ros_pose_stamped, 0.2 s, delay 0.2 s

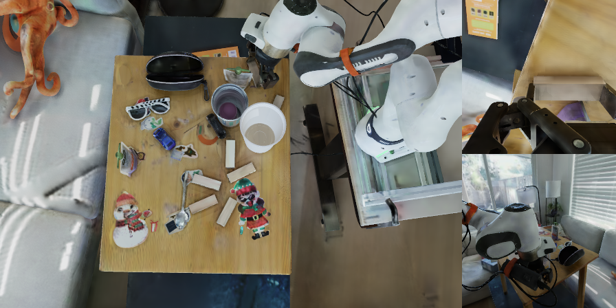R 389 -177 12, 24 5 -97, -21 98 0, 75. Camera 528 294 1235, -3 -20 -98, -99 14 0
pose: {position: {x: 0.3890, y: -0.1766, z: 0.0122}, orientation: {x: -0.106, y: 0.987, z: 0.013, w: 0.124}}
gripper: {position: 0.0752}

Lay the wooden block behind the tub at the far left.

pose: {position: {x: 0.3879, y: -0.1754, z: 0.0196}, orientation: {x: -0.106, y: 0.987, z: 0.013, w: 0.122}}
gripper: {position: 0.0358}
